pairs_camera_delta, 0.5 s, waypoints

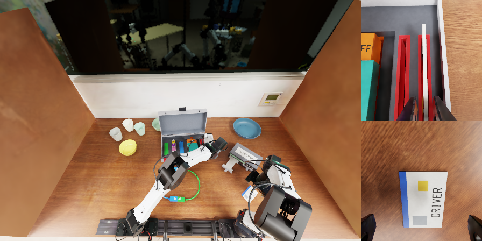R 405 369 757, 2 68 73, 62 57 -55, 77. L 171 179 952, -3 -2 100, 100 -6 3, 15. Camera 878, -2 -68 -74

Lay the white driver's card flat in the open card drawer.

R: position x=+2 y=+35 z=+36 rotation rx=+0.0 ry=-0.1 rz=-0.1 | L: position x=+0 y=-2 z=-2 rotation rx=+0.3 ry=+0.0 rz=-0.1 grip=-1
